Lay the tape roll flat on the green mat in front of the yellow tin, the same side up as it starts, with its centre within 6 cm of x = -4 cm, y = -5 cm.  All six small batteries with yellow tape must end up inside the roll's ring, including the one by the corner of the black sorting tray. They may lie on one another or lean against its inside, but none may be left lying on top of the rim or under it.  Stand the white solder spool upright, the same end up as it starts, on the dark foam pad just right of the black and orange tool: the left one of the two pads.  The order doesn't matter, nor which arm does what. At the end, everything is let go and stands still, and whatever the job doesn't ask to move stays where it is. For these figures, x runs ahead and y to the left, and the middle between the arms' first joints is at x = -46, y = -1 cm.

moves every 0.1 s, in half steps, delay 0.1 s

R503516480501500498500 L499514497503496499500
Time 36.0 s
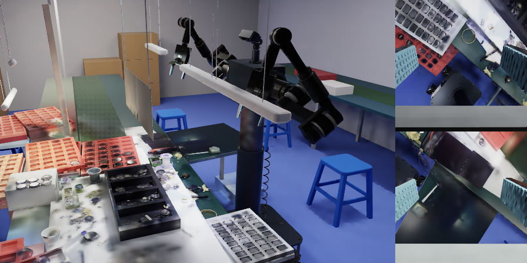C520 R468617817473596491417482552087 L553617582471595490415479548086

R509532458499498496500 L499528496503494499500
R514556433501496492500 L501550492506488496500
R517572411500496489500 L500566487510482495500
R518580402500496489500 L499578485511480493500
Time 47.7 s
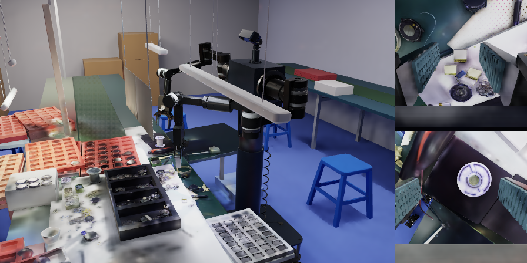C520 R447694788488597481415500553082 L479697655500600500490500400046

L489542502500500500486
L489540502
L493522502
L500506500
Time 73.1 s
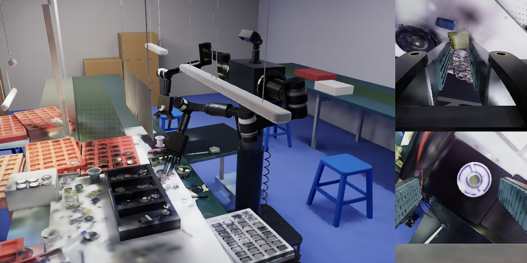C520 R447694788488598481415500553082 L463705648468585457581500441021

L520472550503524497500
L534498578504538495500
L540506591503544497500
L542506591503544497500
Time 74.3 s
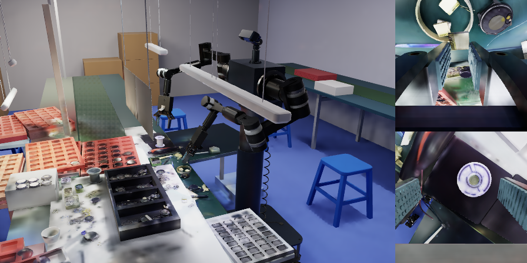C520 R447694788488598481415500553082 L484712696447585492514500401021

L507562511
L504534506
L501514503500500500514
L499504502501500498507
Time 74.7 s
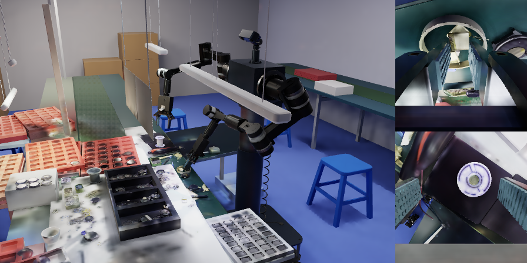C520 R447694788488598481415500553082 L485723699447585493513500401022

L500500500500500500505
hold
hold
hold
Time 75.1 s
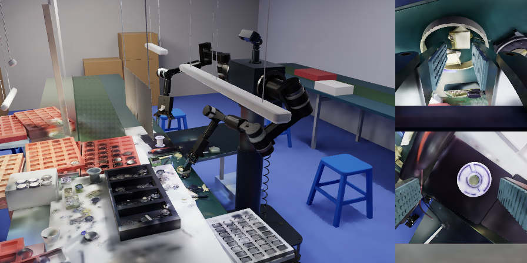C520 R447694788488598481415500553082 L485723699447585493513500401029

hold
L498474499
L498448499
L476424477501502504500
L456412452499504508500
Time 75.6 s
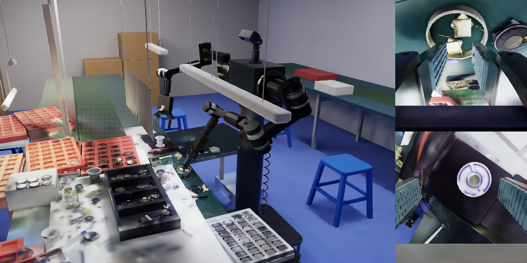C520 R447694788488598481415500553082 L485718700447585493513500401029

L433428425497504514500
L422446415498504516500
L417452406498502516505
L417452406498502516505
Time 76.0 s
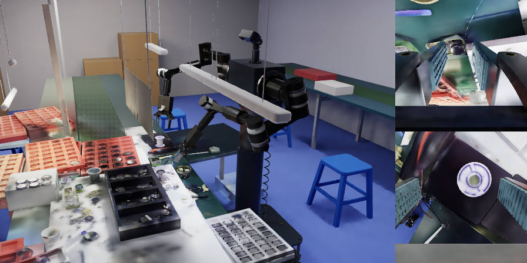C520 R447694788488598481415500553082 L470701684438579494509500400030

L416456408498504516507
L417458411498504516505
L432492448499502510500
L448526486
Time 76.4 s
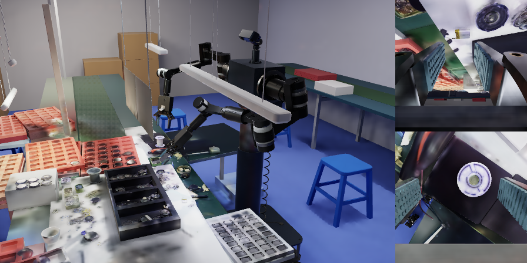C520 R447694788488598481415500553082 L453693666430571495507499400035

L475522504
L495508502
hold
hold
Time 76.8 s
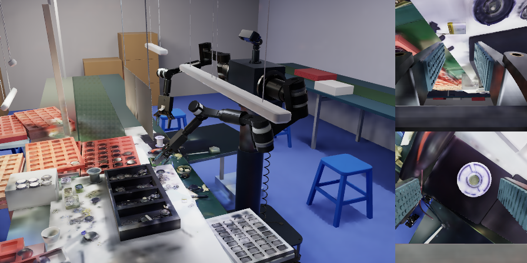C520 R447694788488598481415500553082 L448696665430571495507500400035

hold
L493512502
L488526504500498500500
L488530504
L488530504
L493520502
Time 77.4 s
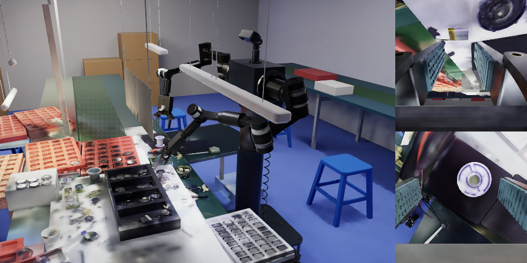C520 R447694788488598481415500553082 L446701666430571494507500400035

L499506502
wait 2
L500502500
L500504500
L500504500
L500506500
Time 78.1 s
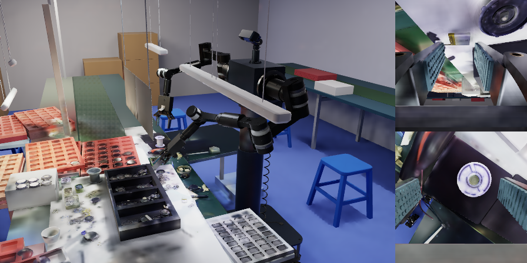C520 R447694788488598481415500553082 L446703666430571494507500400035

L500506500
L500504500
L500504500
hold
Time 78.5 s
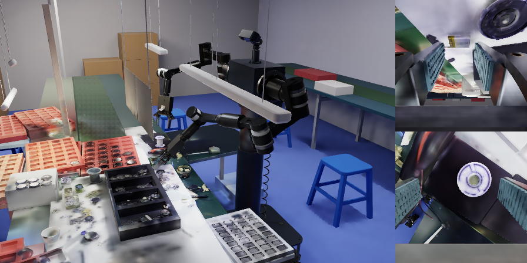C520 R447694788488598481415500553082 L445704666430571494507500400035

L500504500
L500506500
hold
L500502500
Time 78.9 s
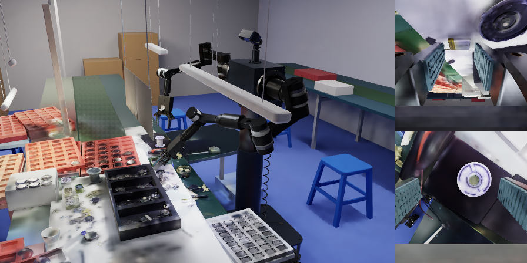C520 R447694788488598481415500553082 L445705666430571494507500400035

L500504500
hold
L499502502
L500500500
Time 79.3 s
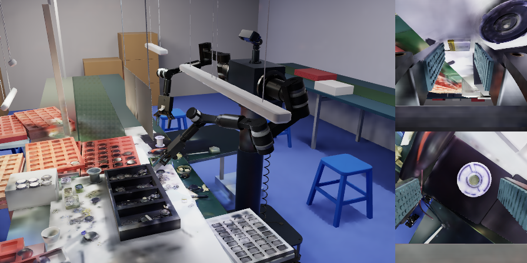C520 R447694788488598481415500553082 L445705666430571494507500400035

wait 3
L498500499500500500495
L498500499500500500495
L500500500500500500491
L500500500500500500495
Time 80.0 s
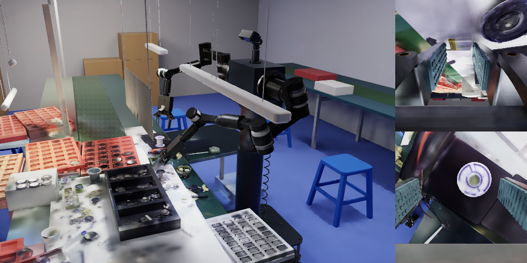C520 R447694788488598481415500553082 L445705666429571495507500400030

L500500500500500500493
hold
L500500500500500500493
L500500500500500500493
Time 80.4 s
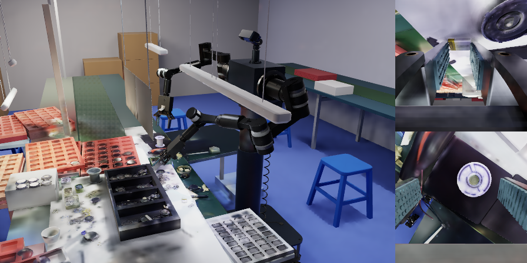C520 R447694788488598481415500553082 L445705667429570495507500400024

L500500500500500500494
L500500500500500500504
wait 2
L507478505
L515458512501504498500
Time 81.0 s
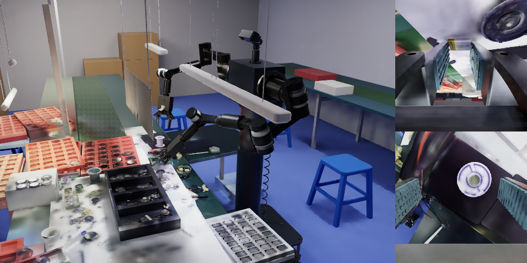C520 R447694788488598481415500553082 L445705667429571495507500400024

L551474542499514496500
L583498566499520491500
L597508579499524491500
L598508578499524491500
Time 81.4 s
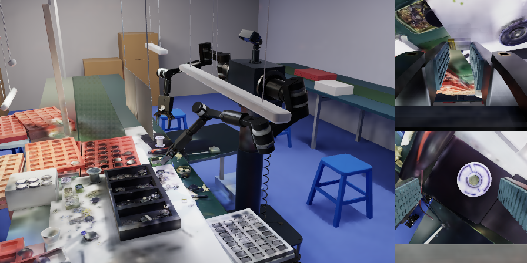C520 R447694788488598481415500553082 L458701677432573502496499400024

L598512578501524492500
L598512578500524494500
L583538566499520496500
L569562557501514496500
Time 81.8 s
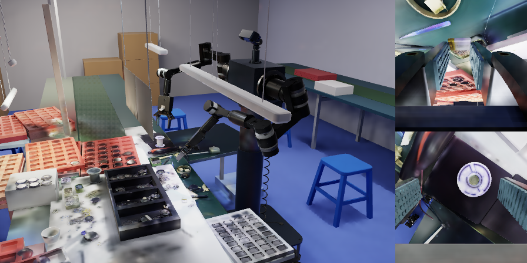C520 R447694788488598481415500553082 L476703692437577513480500402024

L545576535501506498500
L525580520
L512558508
L505532504
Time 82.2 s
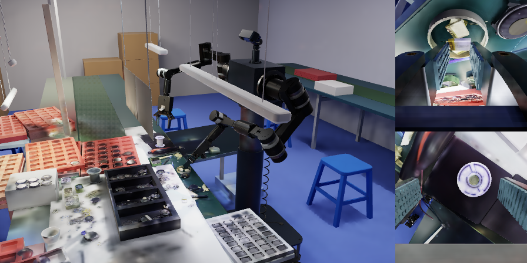C520 R447694788488598481415500553083 L486719699439578516474499403024

L499512502500500500514
L499504502500500500506
hold
hold
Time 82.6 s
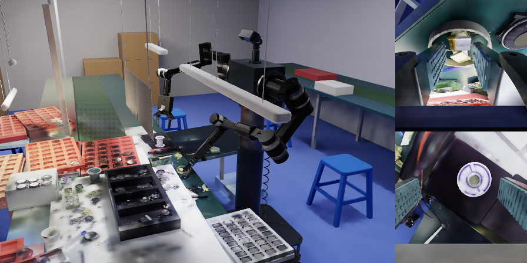C520 R447694788488598481415500553083 L487722700439578516474499403032

hold
hold
hold
L501476498
L501452498
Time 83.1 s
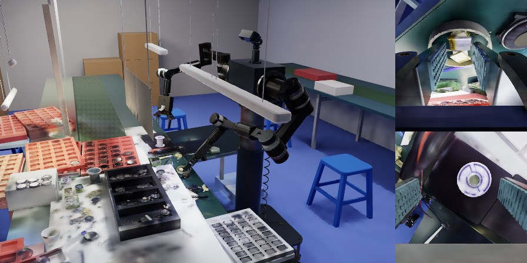C520 R447694788488598481415500553083 L486722700439578516474500403030

L501434468502498494500
L502428435502496488500
L502450401500492483504
L503472384501488479500
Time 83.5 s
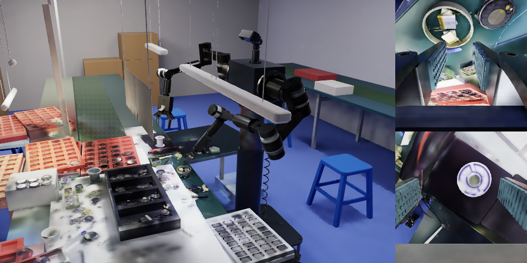C520 R447694788488598481415500553083 L487708692444581516475502403031

L502480375501486479507
L502482375499488478505
L502482375499488478507
L504482376502486477505
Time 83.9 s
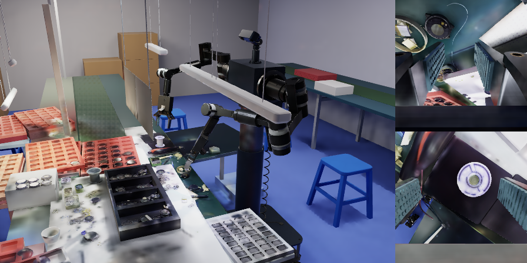C520 R447694788488598481415500553083 L488704666456589512483505402036

L505482379501486479507
L503482378499484478505
L503482378497486478506
L505480379499486478505
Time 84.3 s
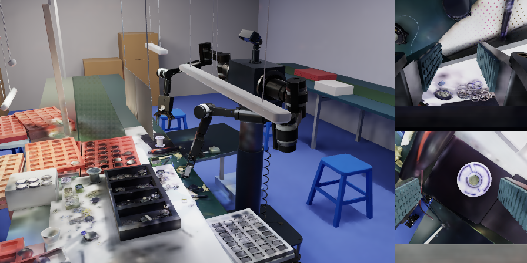C520 R447694788488598481415500553083 L489701641470595508494506400042

L507480379499486480507
L505482381497486480505
L505482381497486480506
L506482383497486480505
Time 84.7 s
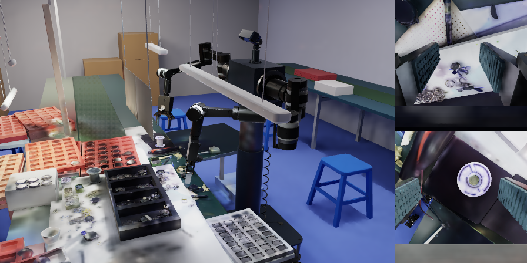C520 R447694788488598481415500553083 L491697614485599503505504400047

L501486384497486480506
L497490389497488480500
L483510430498492489500
L468530471
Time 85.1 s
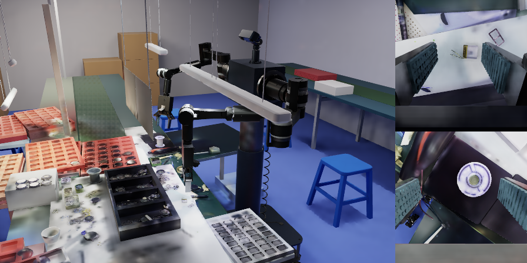C520 R447694788488598481415500553083 L491695590499600500514500401052

L479522493
L496506501
hold
hold
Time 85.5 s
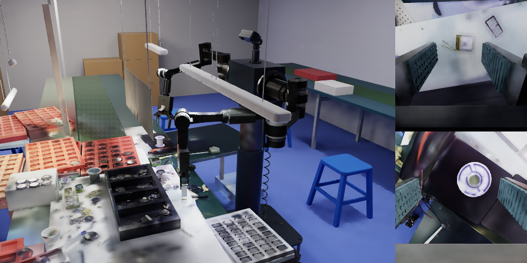C520 R447694788488598481415500553083 L487698588499600501515501401052

L494520494498502499484
L490538488498504499484
L492542493500502500486
L495538496
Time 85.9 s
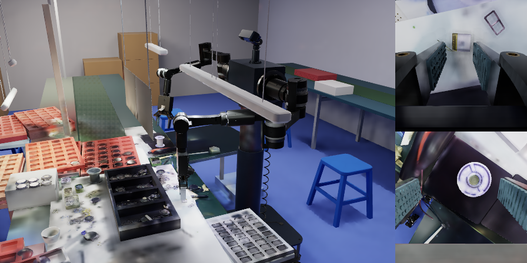C520 R447694788488598481415500553083 L486703587500600500513500401032

L499520497
L500506500
L499500502500502500494
L500500500500502500494
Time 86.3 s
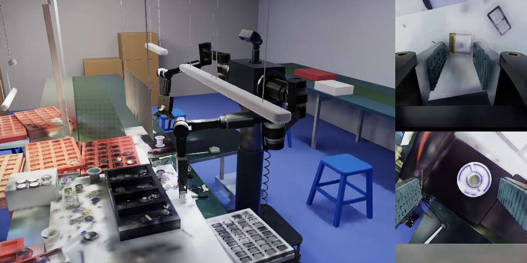C520 R447694788488598481415500553083 L486707587500600500513500401032

L500500500500500500490
L500500500500500500495
L500500500500500500492
L500500500500500500493
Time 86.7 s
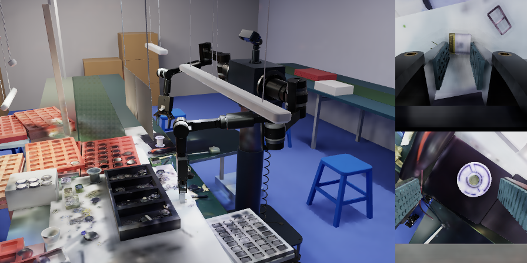C520 R447694788488598481415500553083 L486707587500600500513500401025

L500500500500500500493
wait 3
L499478508
L499458515500502500490
L495472560501512503490
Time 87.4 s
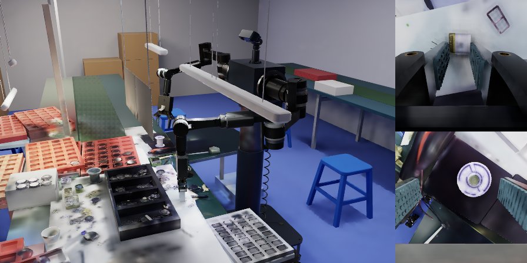C520 R447694788488598481415500553083 L486704588500600500512500401024

L493492604501518503504
L492502623501520503500
L490504624501520503500
L490504624503522503500
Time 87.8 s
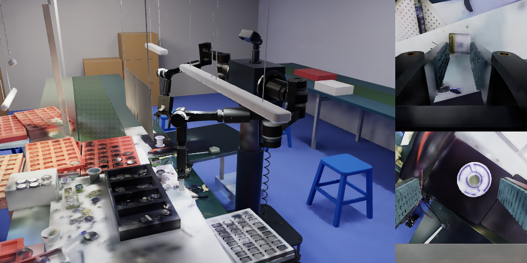C520 R447694788488598481415500553083 L484702608498600501501501400024

L490502624502522505500
L492502623501520504500
L491504624501520504500
L491504624501522504500
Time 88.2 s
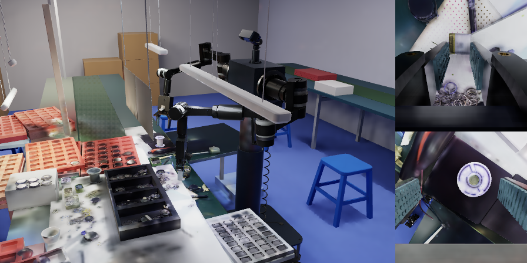C520 R447694788488598481415500553083 L482702634495600502486502401024

L491504624501522504500
L491504624501520503500
L491504624501520503500
L491504624501522504490
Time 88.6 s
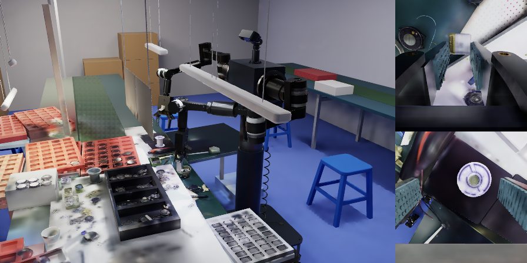C520 R447694788488598481415500553083 L480703660493600504471502404024

L491504624499522504504
L491504624499520504500
L493506627501520504500
L495532609501516504500
